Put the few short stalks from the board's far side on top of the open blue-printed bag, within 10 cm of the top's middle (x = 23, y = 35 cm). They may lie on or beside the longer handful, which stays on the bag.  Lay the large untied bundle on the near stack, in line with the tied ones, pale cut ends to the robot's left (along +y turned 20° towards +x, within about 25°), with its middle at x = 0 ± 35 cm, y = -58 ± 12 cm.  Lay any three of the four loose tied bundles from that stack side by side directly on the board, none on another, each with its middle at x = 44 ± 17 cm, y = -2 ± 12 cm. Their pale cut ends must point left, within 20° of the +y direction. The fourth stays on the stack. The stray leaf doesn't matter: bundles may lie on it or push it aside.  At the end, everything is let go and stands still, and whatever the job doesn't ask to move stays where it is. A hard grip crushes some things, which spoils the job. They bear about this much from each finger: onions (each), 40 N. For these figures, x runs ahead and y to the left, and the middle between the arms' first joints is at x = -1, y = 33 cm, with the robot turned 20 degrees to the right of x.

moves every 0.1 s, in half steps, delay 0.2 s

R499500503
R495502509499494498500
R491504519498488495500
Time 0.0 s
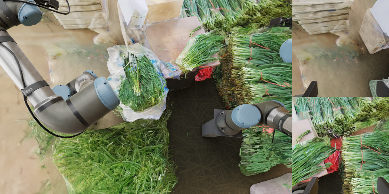C571 R654668394505586550600499491088 L386670419503588547600501492087

R485506531496482491500
R480508542492478488500
R475512551492470486500
R470516560491464484500
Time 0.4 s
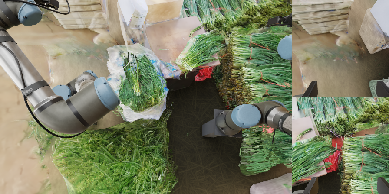C571 R652669397505587549600495499088 L386670419503588547600501492087

R465522568491460484500
R459526575490456483500
R456532582489452481500
R450538584488448479500
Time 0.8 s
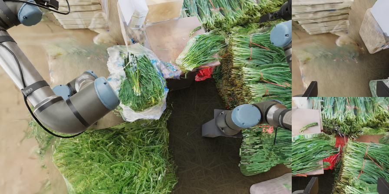C571 R646672408503590544597486522088 L386670419503588547600501492087

R446548590486444480500
R443554592486442480500
R441562593485440481500
R436570592486438480500
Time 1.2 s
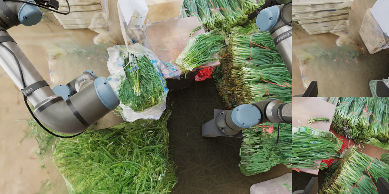C571 R638680424501593538582477553088 L386670419503588547600501492087

R434578591485436482500
R433586590485434482500
R431592586486434484500
R431598581486434484500
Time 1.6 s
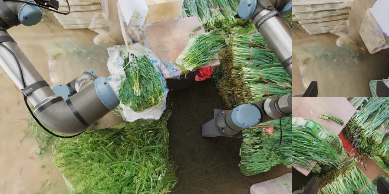C571 R626693440499596529551475582088 L386670419503588547600501492087

R432602577485436487500
R434606572485436487500
R437610564487438491500
R438612557487440491500
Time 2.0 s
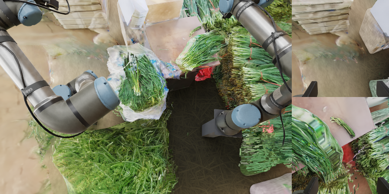C571 R614711455499598519511481598088 L386670419503588547600501492087

R442610551488442492500
R443606543488446492500
R448602536489448494500
R452596530489454496500
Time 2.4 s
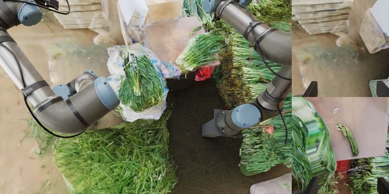C571 R603731465499599511473489596088 L386670419503588547600501492087

R459590525490458498500
R465580520490464498500
R470570516492468497500
R476556511495476498500
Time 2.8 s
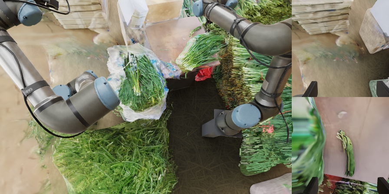C571 R595748470499600504447496585088 L386670419503588547600501492087

R482542508497482499500
R489524505498490501500
R495512502
R498504501
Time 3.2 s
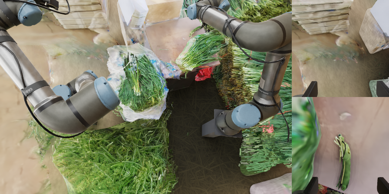C571 R591757472500600500435500576088 L386670419503588547600501492087

hold
hold
hold
R502510499500500500460
R503518497500500500460
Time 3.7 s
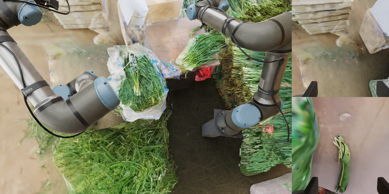C571 R591758472500600500434500575088 L386670419503588547600501492087

R504526494499498498460
R503528497499498498478
R503528497499498498494
R501528497
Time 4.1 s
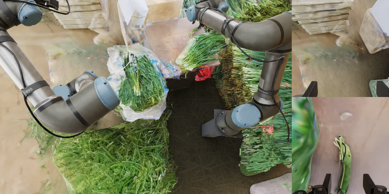C571 R591761472500600500434500575049 L386670419503588547600501492087

R501528497
R499528498
R499528498
R499528498
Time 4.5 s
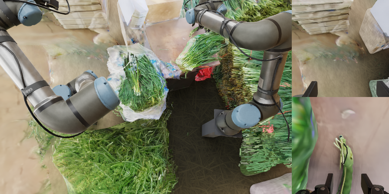C571 R591766472500600500433500574046 L386670419503588547600501492087

R500526500
R501524497
R501518497
R501516497
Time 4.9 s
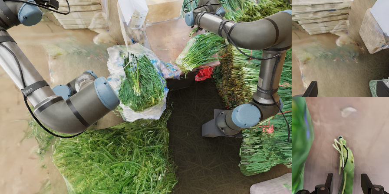C571 R591770472500600500433500574046 L386670419503588547600501492087

R500510500500500500460
R499506498500500500460
R501502497500500500460
R501502497500500500474
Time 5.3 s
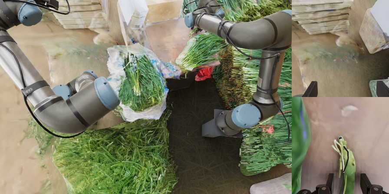C571 R591773472500600500433500574035 L386670419503588547600501492087

R499500498500500500487
R499500498500500500489
R499488498500500500490
R500476500500500500490
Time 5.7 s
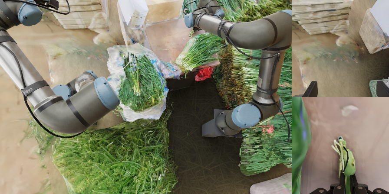C571 R591773472500600500433500574010 L386670419503588547600501492087

R500448500
R499426503
R488408488
R475402474
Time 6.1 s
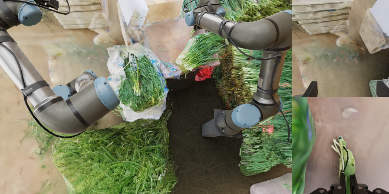C571 R592768471500600500433500574010 L386670419503588547600501492087

R459406457
R453416449
R447424441
R445426437
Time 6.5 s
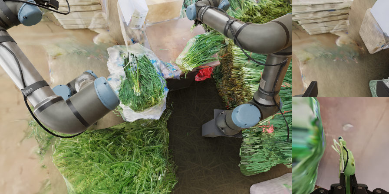C571 R587751466500600500433500574010 L386670419503588547600501492087

R464454459
R484480483
hold
hold
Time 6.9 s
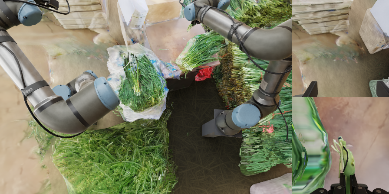C571 R579740457500600500433500574010 L386670419503588547600501492087

R482500490500496500490
R435500463500486500490
R371500422500468500490
R315496377500452500490
R284498334500440500490
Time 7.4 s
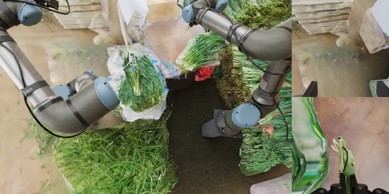C571 R572741454500600500429500571010 L386670419503588547600501492087

R276498296500434500490
R288500269500430500490
R372498347500454500490
R394500344501456502490
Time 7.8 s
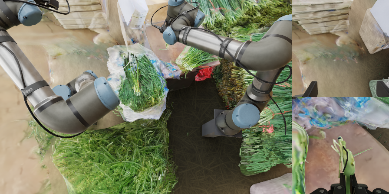C571 R534741423500600500408501540010 L386670419503588547600501492087

R404500331501454502490
R386502282501442502490
R425502330500456500490
R458502392500472500490
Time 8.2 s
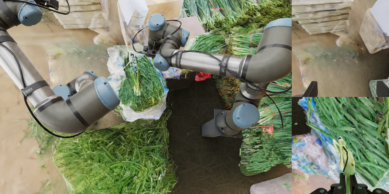C571 R512741390500600500400500509010 L386670419503588547600501492087

R485500452500488500490
R497498488
hold
hold
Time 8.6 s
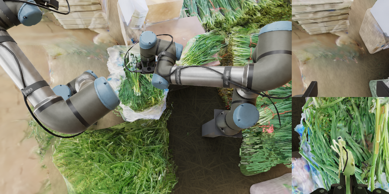C571 R504741372500600500400500493010 L386670419503588547600501492087

hold
R499510498
R499522498
R499532498
R500534500
R500536500
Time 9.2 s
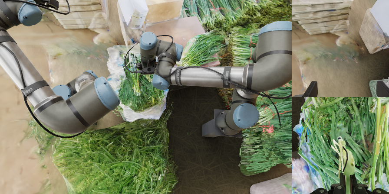C571 R504743371500600500400500493010 L386670419503588547600501492087

R500536500
R500536500
R500534500
R502530499
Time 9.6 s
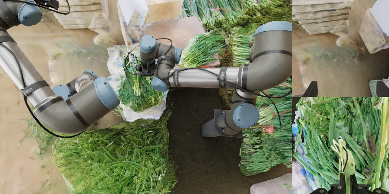C571 R504749372500600500400500493010 L386670419503588547600501492087

R502526499
R502520499
R500516500
R500512500
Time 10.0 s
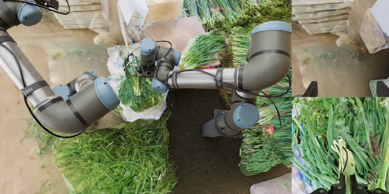C571 R504754371500600500400500493010 L386670419503588547600501492087

R500510500
R502508499500500500520
R502506499500500500520
R502504499499500498520
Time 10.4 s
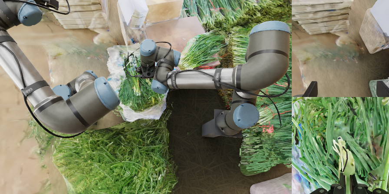C571 R504755372500600500400500493010 L386670419503588547600501492087

R500502500499500498509
R500486500
R500472500
R500438500
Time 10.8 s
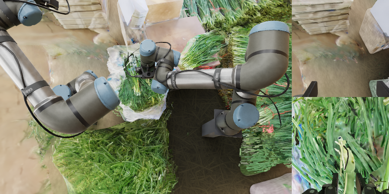C571 R504756371500600500400500493030 L386670419503588547600501492087

R498416501
R509394505501500502540
R519390507501500502540
R542394516500500500540
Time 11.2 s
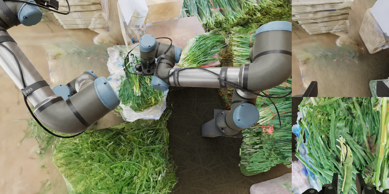C571 R504745371500600500400500493031 L386670419503588547600501492087

R556400523500500500540
R574410528500500500529
R577414529501500502515
R582420531
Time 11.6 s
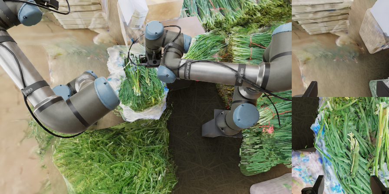C571 R512726374500600500400500493079 L386670419503588547600501492087

R584422530
R555450519
R524478509
hold
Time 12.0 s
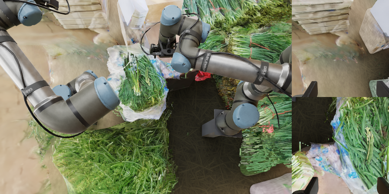C571 R527712379500600500400500493087 L386670419503588547600501492087

hold
R502502510500502500500
R513506534499510498500
R530514567500520500500
R553522603500530500500
R578530634500538500500
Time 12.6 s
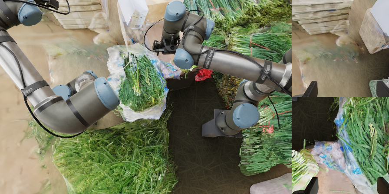C571 R530712383500600500400500496087 L386670419503588547600501492087

R605538659499546498500
R635546676500554500500
R669552685500560500500
R704558684500564500500
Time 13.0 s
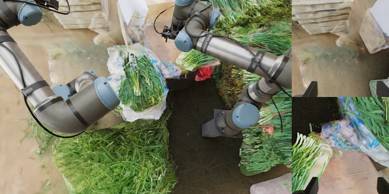C571 R545717408500600500402500521087 L386670419503588547600501492087

R738564676500568500500
R769570657500570500500
R681546594500546500500
R692546576500544500500
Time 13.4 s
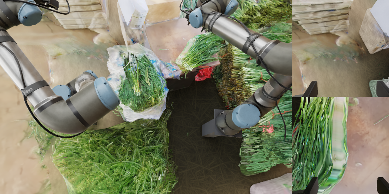C571 R583728441500600500419500558087 L386670419503588547600501492087

R730554567500550500500
R706548558500546500500
R705548535500544500500
R730554519500548500500
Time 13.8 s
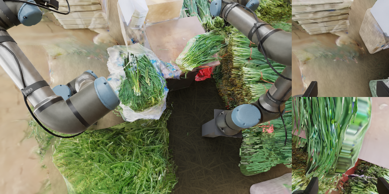C571 R623738456500600500442500581087 L386670419503588547600501492087

R708548513500542500500
R693546494500538500500
R703550478500540500500
R767566458500554500500
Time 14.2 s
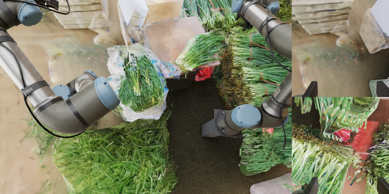C571 R659746460500600500465500594087 L386670419503588547600501492087

R725556449500546500500
R680546447500538500500
R633534453500528500500
R580522468500516500500
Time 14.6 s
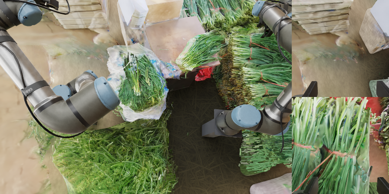C571 R700756453500600500493500600087 L386670419503588547600501492087

R535510486500506500500
R508504499
hold
hold
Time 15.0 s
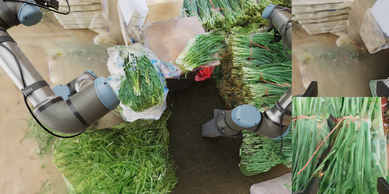C571 R714760447500600500502500600087 L386670419503588547600501492087

hold
R501512502
R504522505498502501500
R503530503
R503532501
R500532500
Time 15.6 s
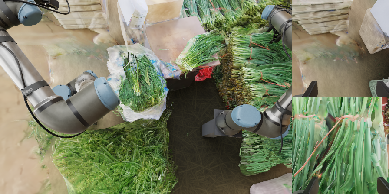C571 R714762448500600500503500600087 L386670419503588547600501492087

R499534498
R499534498
R499534498
R499534498
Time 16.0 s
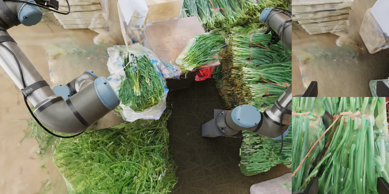C571 R715768448500600500503500600087 L386670419503588547600501492087

R499534498
R499530498
R499524498
R499518498
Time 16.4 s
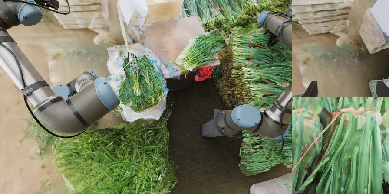C571 R715774448500600500503500600087 L386670419503588547600501492087

R499516498
R499510498500500500460
R498506496500500500460
R499502498500500500460
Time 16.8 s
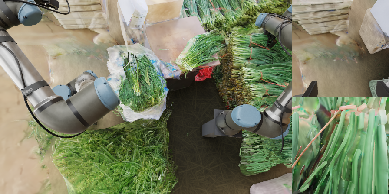C571 R715777448500600500503500600086 L386670419503588547600501492087

R500496496500500500460
R499496498500500500460
R499498498500500500460
R500486500500500500460
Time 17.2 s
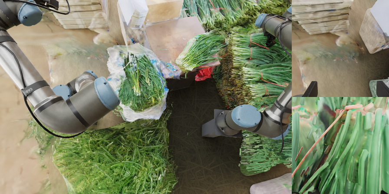C571 R714777448500600500503500600064 L386670419503588547600501492087

R500474500
R500444500
R501424502
R502396504
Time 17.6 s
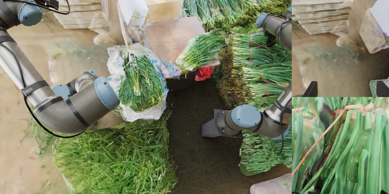C571 R714775447500600499503501600063 L386670419503588547600501492087

R502384504
R497374503
R490376502
R470382507
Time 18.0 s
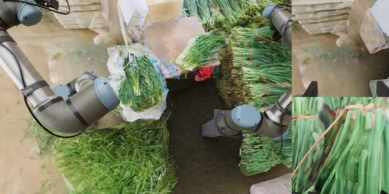C571 R714758448500600499503501600063 L386670419503588547600501492087

R454388510
R436396514
R429400512
R419406515
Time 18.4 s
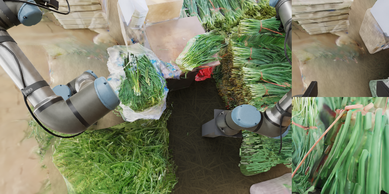C571 R709737449500600499503501600063 L386670419503588547600501492087

R417408516
R413412517
R411414516
R408418515
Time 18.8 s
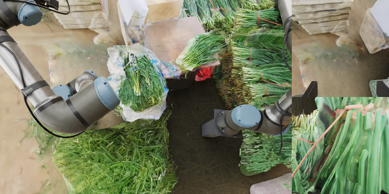C571 R694721451500600499503501600063 L386670419503588547600501492087

R408418515
R441448511
R476474504
R500496500
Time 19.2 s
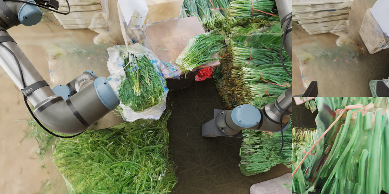C571 R678707454500600499503501600063 L386670419503588547600501492087

R502496499
R502496499
R502496499
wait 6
R477510513500498500490
R418538548500492500490
R330580590501486502490
